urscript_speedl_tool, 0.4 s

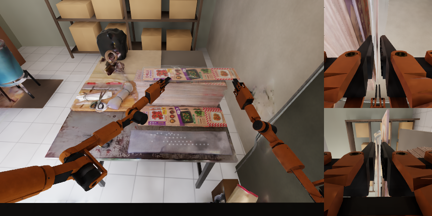R 437 571 740, -1 0 100, -1 100 0, 7. L 36 565 746, 58 2 82, 2 -100 1, 7. Base. Camera 834, 0 74 68, 100 0 0

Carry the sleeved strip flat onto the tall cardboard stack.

speedl(in_tool([0.000, 0.006, 0.016, 0.00, -0.01, 0.00]), a=5) # right
rq_move(255) # right
speedl(in_tool([0.011, -0.004, 0.012, 0.00, 0.00, 0.00]), a=5) # left
rq_move(255) # left
set_base([0.000, 0.000, 0.000])
